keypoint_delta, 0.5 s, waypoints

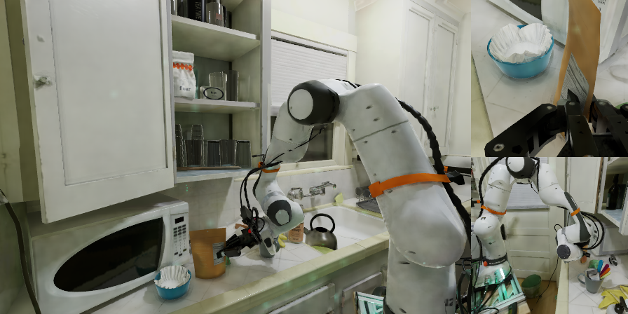R -65 436 811, -89 46 -5, -5 2 100, 12. Camera 519, 0 9 100, 100 0 0

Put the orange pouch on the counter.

R498503506497493466494492542
